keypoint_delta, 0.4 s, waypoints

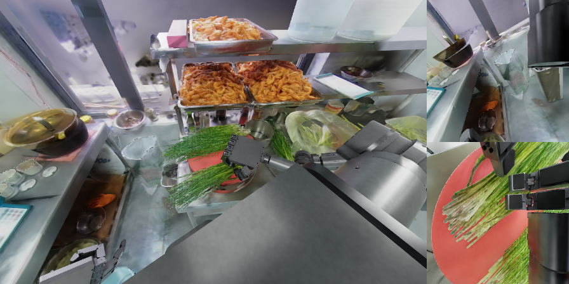R 100 613 387, -1 99 15, 35 14 -93, 17, tips -109 -56 138, -102 -71 136, -80 -89 137, -52 -80 41, -35 -101 41. L -520 717 38, -68 36 64, 69 3 72, 168, tips -105 4 160, -204 186 113, -181 211 113, -46 83 41, -28 103 40. Base. Head -32 48. Camera 776, 0 74 67, 100 0 0

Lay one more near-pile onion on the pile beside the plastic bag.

R500502500502501493497499506t500500500i500500498m503504496r500500500l500500499 L500500500500499500500499500t500500500i500500500m500500500r500500500l500500500 B500500500 E501500
